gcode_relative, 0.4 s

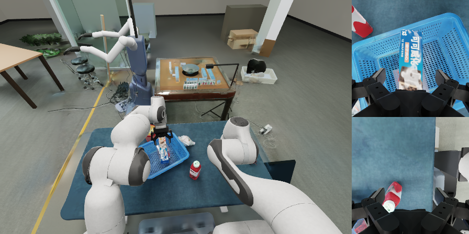R 323 -251 303, -3 1 -100, -100 2 3, 85. L 545 67 201, -38 -3 -92, -9 100 0, 85. Camera -45 18 1063, 69 -5 -72, -7 -100 0

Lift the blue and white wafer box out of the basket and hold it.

T2 G91 G1 X-11.8 Y-1.6 Z-27.6
